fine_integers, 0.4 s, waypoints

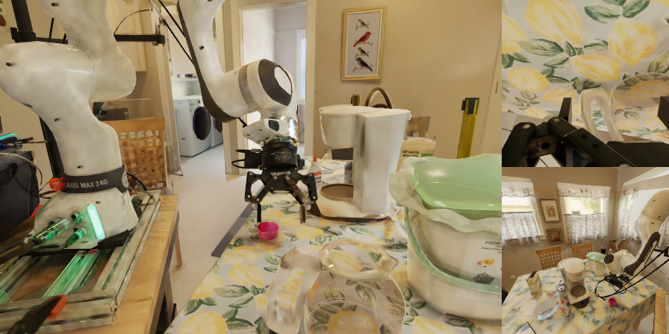R 379 -126 120, -12 -56 -82, 99 -10 -8, 84. Camera 260 -633 383, 12 96 -27, 99 -14 -4
37925,-12649,11996,19876,18412,-6947,8417

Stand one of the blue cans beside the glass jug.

45243,2968,11555,17062,21067,-5490,8390
